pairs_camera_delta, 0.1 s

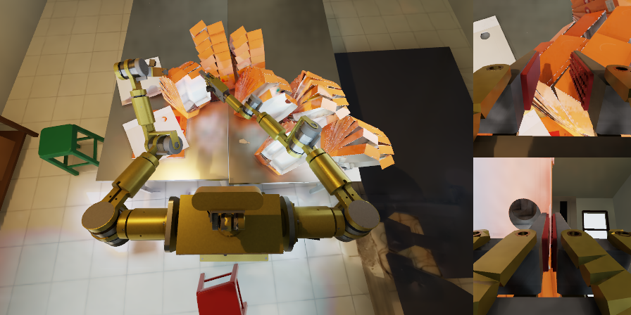R -184 -448 1092, -66 -69 29, -3 -36 -93, 1. L -391 -460 1095, 12 -38 92, 99 12 -8, 28. Camera 1218, 0 -32 -95

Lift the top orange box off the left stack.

R: position x=+2 y=-1 z=+1 rotation rx=-0.7 ry=-0.4 rz=+0.5 grip=-1 | L: position x=+1 y=+6 z=+7 rotation rx=-1.0 ry=+0.1 rz=+0.3 grip=-1
